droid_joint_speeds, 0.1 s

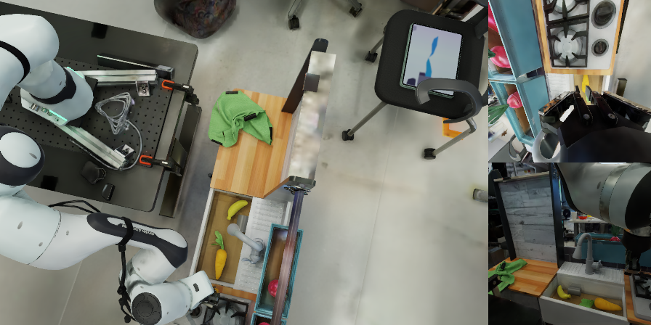R joints -67 64 32 -86 -27 152 -122, 586 -453 125, 30 5 -95, -95 -2 -30, 19. Camera 643 -250 1227, -5 19 -98, 96 26 0

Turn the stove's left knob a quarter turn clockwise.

[0.07, 0.05, -0.10, 0.29, -0.09, -0.30, -0.24, 0.78]
